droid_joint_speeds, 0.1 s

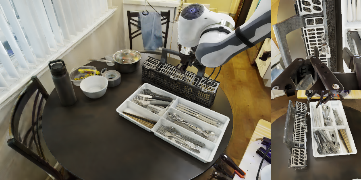R joints -16 -3 4 -139 -39 143 23, 504 -166 251, 13 -43 -89, 9 90 -42, 48. Camera 201 548 742, 51 -57 -64, -76 -65 -1

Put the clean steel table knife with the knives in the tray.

[0.00, -0.01, 0.00, -0.01, -0.01, 0.02, 0.01, 0.46]
